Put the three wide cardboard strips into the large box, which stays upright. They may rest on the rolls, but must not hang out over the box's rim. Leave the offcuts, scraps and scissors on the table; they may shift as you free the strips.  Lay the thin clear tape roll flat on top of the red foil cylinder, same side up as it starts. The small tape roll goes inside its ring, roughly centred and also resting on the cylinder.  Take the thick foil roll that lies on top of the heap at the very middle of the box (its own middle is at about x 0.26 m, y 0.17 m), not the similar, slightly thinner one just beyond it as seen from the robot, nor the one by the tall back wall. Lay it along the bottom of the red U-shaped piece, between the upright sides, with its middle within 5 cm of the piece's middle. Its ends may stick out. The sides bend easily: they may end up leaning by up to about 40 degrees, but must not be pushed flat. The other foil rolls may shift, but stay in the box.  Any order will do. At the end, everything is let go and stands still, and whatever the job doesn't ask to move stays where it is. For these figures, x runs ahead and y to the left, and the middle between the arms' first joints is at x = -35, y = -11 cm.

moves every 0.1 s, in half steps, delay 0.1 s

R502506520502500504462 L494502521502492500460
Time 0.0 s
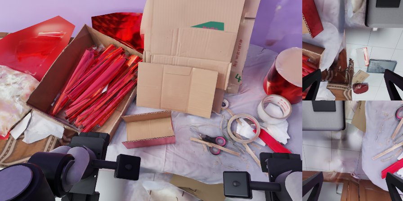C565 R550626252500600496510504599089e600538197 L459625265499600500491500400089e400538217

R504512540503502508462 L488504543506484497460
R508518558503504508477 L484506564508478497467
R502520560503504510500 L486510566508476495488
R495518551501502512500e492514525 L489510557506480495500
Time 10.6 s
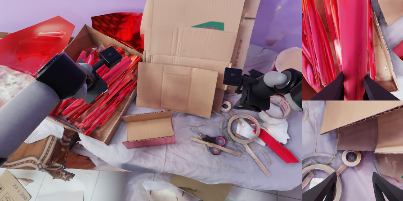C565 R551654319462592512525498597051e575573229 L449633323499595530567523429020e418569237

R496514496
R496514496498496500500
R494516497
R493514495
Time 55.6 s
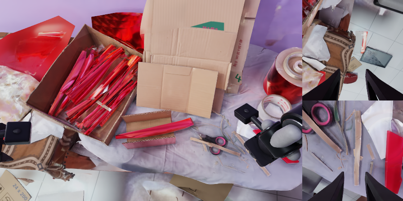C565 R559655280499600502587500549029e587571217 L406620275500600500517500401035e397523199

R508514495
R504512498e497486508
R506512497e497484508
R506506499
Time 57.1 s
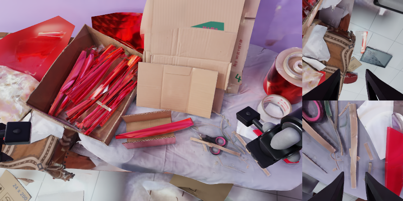C565 R561659279500600501588499548029e587570218 L406620275500600500517500401035e397523199

R501512494
R501512492
R501512492
R501516488e496496504
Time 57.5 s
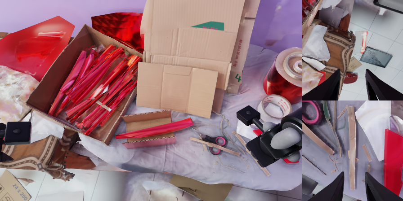C565 R561659280500600502588499548029e587570218 L406620275500600500517500401035e397523199

R501518488e496496504
R501512492
R498504500
R500506500
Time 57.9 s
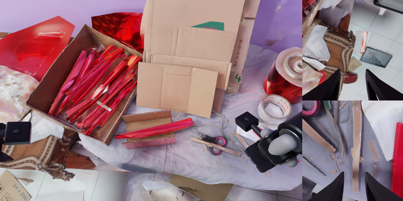C565 R561663277500600500587500549029e587570218 L406620275500600500517500401035e397523199

R502510498
R500510496
R500512496
R500514496
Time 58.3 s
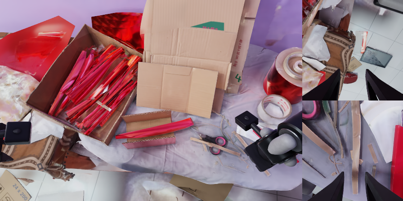C565 R561663278500600501588499548029e586570218 L406620275500600500517500401035e397523199

R499516494
R499514494
R499512494
R499510494
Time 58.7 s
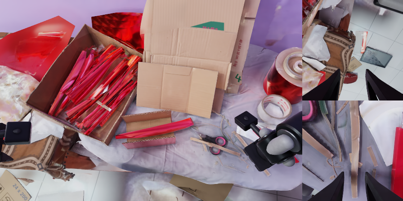C565 R561664278500600501588499548029e586571218 L406620275500600500517500401035e397523199

R499512494
R500512496
R499512494
R497510494
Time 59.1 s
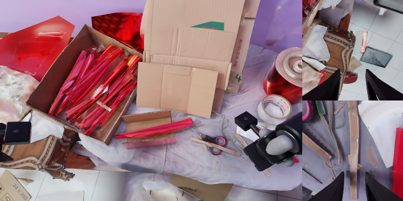C565 R561666278500600501588499548029e586571218 L406620275500600500517500401035e397523199

R499512494
R499512494
R499512494
R499512494
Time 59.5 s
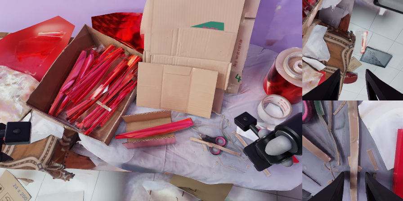C565 R561667278500600501588499548029e585572218 L406620275500600500517500401035e397523199

R497512494
R500500500
hold
R500500498
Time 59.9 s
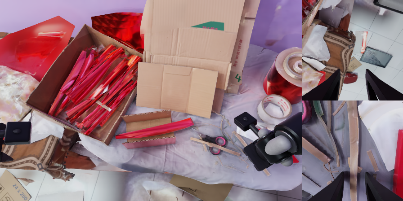C565 R561667279500600501588499548029e585572219 L406620275500600500517500401035e397523199

R500502496
R500502496500500500470
R500502496500500500470
R500502496500500500484
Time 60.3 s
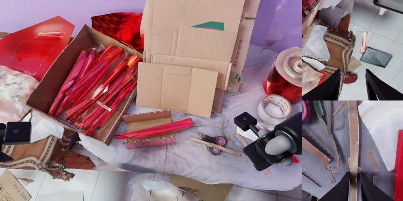C565 R561667279500600501588499548009e585572219 L406620275500600500517500401035e397523199

R500502498500500500491
R502502498500500500491
R500500498500500500491
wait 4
R496486498
R496472500
R498446504502496498491
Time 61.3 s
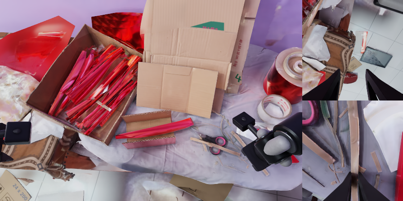C565 R559666278498600501587501549009e586570218 L406620275500600500517500401035e397523199

R505430506504494496491
R496408517510480495491
R486402517514468495491
R464408524516464494491
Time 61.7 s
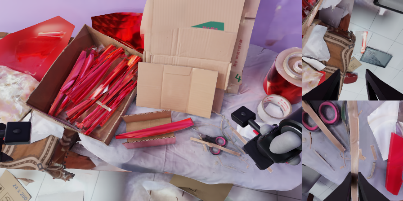C565 R556652279499600505582498557009e588565218 L406620275500600500517500401035e397523199

R451420529516464494491
R440446528514466497491
R436466528512470497491
R440478526510476497491
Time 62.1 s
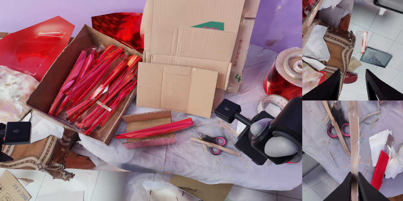C565 R546639284501599515564488576009e588556220 L406620275500600500517500401035e397523199

R434484526510476499491
R431488531512472499491e467484531
R434492526510474499491e467486529
R441490530512476497491
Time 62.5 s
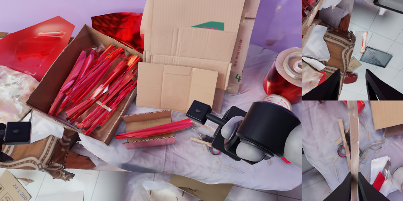C565 R531638287497598520549484586009e582555225 L406620275500600500517500401035e397523199

R437492532514474497491
R438494526510476497491
R436496526510476497491
R437492532512474497491
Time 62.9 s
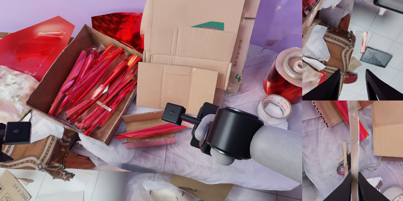C565 R519638293494596528534476591009e575555230 L406620275500600500517500401035e397523199

R438494528510476497491
R438492528512476497491
R434494528512474497491
R438494526510474497491
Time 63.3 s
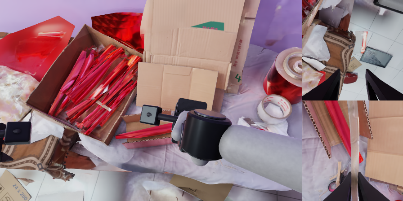C565 R506638297490594533517469594009e568554235 L406620275500600500517500401035e397523199

R438492528510474497491
R437492530512474497491
R438494526512476497491
R436494524510476497491
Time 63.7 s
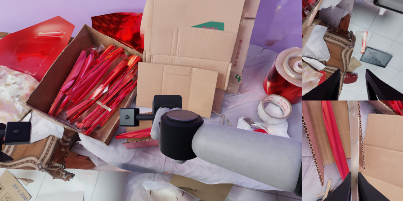C565 R492637302484591537500462593009e560554239 L406620275500600500517500401035e397523199

R436496528512474495491
R440494528512476495491
R436494524510474497491
R434494526512474497491
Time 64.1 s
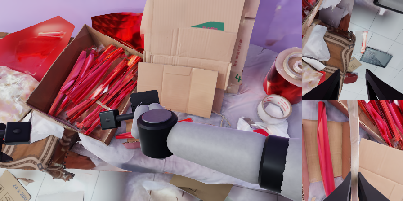C565 R479637306479589540483456588009e551554241 L406620275500600500517500401035e397523199

R440496526512476497491
R438502526510474497491
R439508532510474495491
R444510527510478495491
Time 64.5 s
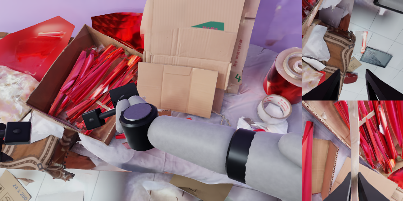C565 R467637313473586543466450580009e541556243 L406620275500600500517500401035e397523199

R442518526508476497491e448528501
R443524532508474497491e442532498
R451526533508478499491
R467512515504488500491
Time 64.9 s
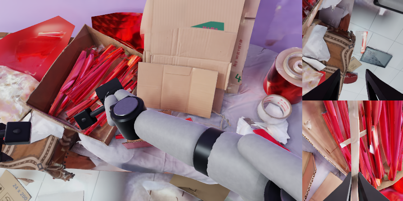C565 R457642319467584543452446569009e531560243 L406620275500600500517500401035e397523199

R473510513502492500491
R478512522504494500491
R480516522504494500491
R479514512502494500491
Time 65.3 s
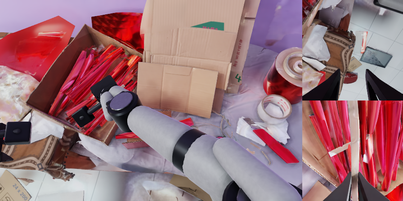C565 R453645323466584543448445565009e521562242 L406620275500600500517500401035e397523199

R479508510
R481504508502496500491
R484506502e502522502
R492510503
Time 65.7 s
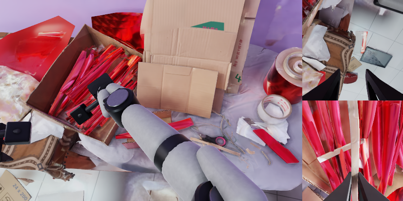C565 R449646325464583543446444563009e515564241 L406620275500600500517500401035e397523199

R494508505500498500491
R498510504
R496510500
R496504500
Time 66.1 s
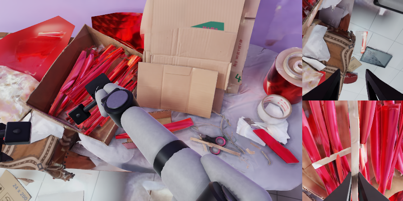C565 R449647326464583543446444562009e516569241 L406620275500600500517500401035e397523199

R496504500e508524495
R498500502500498500514e508520497
R500502500500498500513
R504502500500500498511
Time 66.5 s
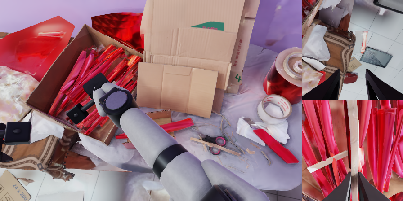C565 R446647326463582543445443561019e516572240 L406620275500600500517500401035e397523199

R506502499
R506502501
R509502505
R502498504
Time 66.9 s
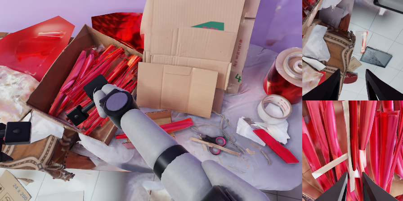C565 R447647326463582543445443561020e517572240 L406620275500600500517500401035e397523199

hold
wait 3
R509492491
R517482484
R541466484500506500510
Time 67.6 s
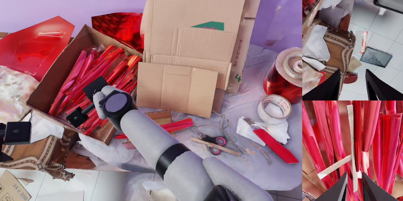C565 R446647322463584540444445562020e522571240 L406620275500600500517500401035e397523199

R559458482498514498510
R569472469491516495506
R574478471489522495500
R568480471490522497500
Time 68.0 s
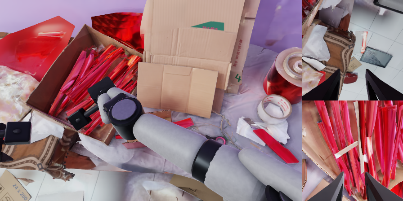C565 R458639317468585541452448571029e538570241 L406620275500600500517500401035e397523199

R565486470490520497500
R569492469488520497500
R574496471488520497500
R553498483494514497500
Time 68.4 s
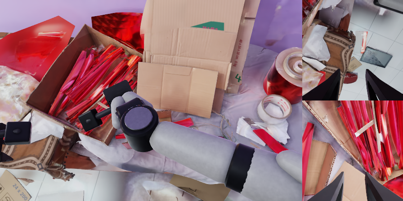C565 R470637310475589538463455581029e549568240 L406620275500600500517500401035e397523199

R550502481492514497500
R560502474490518499500
R565500470490520499500
R555506483492514497500
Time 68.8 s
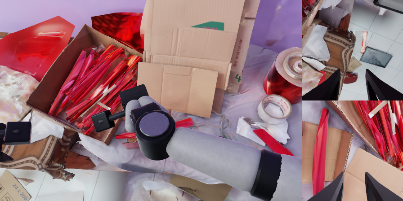C565 R481637306480591535473460588029e557567238 L406620275500600500517500401035e397523199

R550504479492514497500
R558500472490518499500
R563500468488520499500
R555504483492516497500
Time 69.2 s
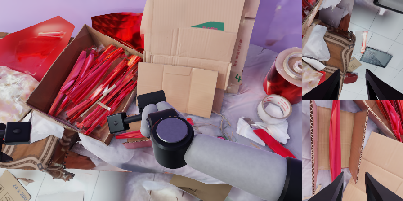C565 R492638301485594530483468593029e564566235 L406620275500600500517500401035e397523199

R550504481492514499500
R556500475490518499500
R563500470488520499500
R553502483492516499500
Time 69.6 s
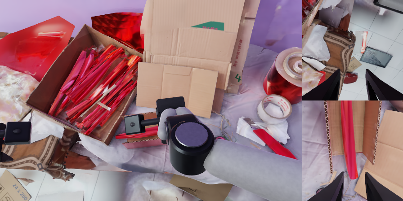C565 R504638296490596525493474596029e570565232 L406620275500600500517500401035e397523199

R550502481492516499500
R556504473488518499500
R563502468488520499500
R552504479492516499500
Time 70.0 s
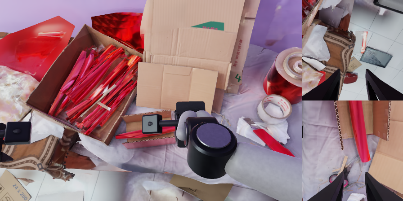C565 R515639292494598520505481598029e576564229 L406620275500600500517500401035e397523199

R548510479492516499500
R556514475488520499500
R561516470488522501500
R550514479492516499500
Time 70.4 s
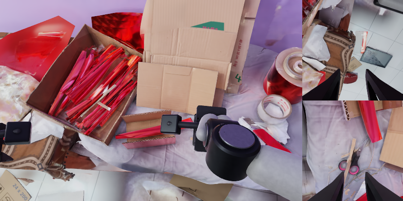C565 R526641287497599513517487598029e581564225 L406620275500600500517500401035e397523199

R542528482492514499500
R547538483490518499500
R550546481488520499500
R543536486490516497500
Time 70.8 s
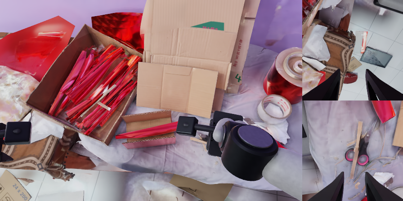C565 R534647284498600507528494596029e584566222 L406620275500600500517500401035e397523199

R529532491494512499500
R520532498496510500500
R520534496496508500500
R516530494496506500500
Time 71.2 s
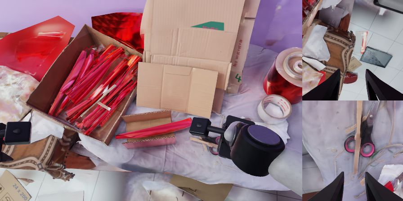C565 R540652282500600503534497594029e584568220 L406620275500600500517500401035e397523199

R508520499498504500500
R508516501
R504514502500504500500
R504512504
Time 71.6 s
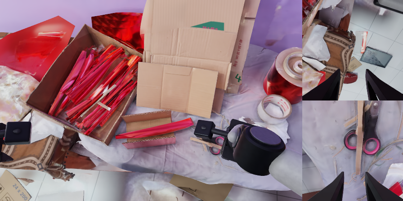C565 R542656281500600500537500593029e584570220 L406620275500600500517500401035e397523199

R504510504
R504510504500502500500
R504510504
R504510504
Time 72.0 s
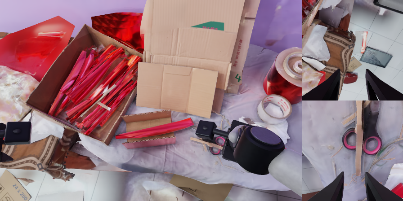C565 R544658281501600499539500592029e584571220 L406620275500600500517500401035e397523199

R500506502
hold
hold
R500500504
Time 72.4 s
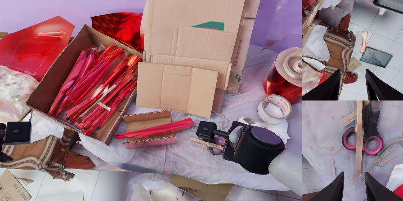C565 R544659281500600499539501592029e584572219 L406620275500600500517500401035e397523199

R498500504
hold
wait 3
R500504502
R502508504
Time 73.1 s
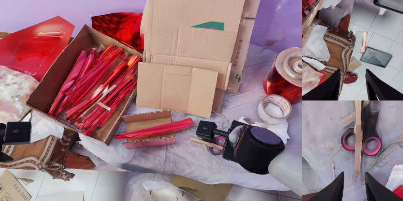C565 R544659281500600499539500592029e583572219 L406620275500600500517500401035e397523199

R502510504
R500508502
R500508504
R500508504
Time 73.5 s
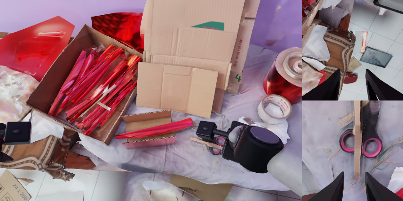C565 R544661282500600499539501592029e583573220 L406620275500600500517500401035e397523199

R502510504
R500508504
R502508504
R500508504
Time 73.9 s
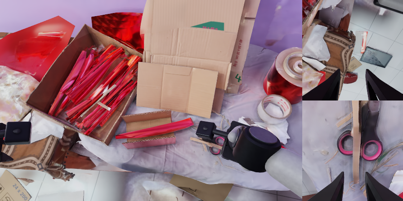C565 R544663282500600499539501592029e582574220 L406620275500600500517500401035e397523199

R500510504
R500508502
R502508502
R502508502
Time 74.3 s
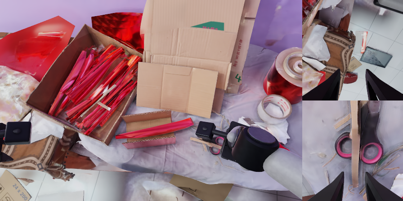C565 R544665283500600499539501592029e582575220 L406620275500600500517500401035e397523199

R502510502
R500508500
R500506502
R500506502
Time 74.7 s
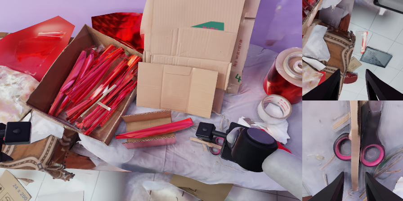C565 R544666283500600499539501592029e581576220 L406620275500600500517500401035e397523199

R500506502
R500506502
R500500500
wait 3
R500500500500500500470
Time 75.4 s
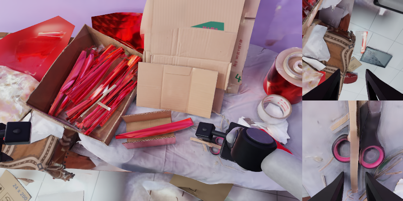C565 R544667283500600499539501592029e581576220 L406620275500600500517500401035e397523199

R500500500500500500470
R500500498500500500484
R500500500500500500492
R502502500500500500492
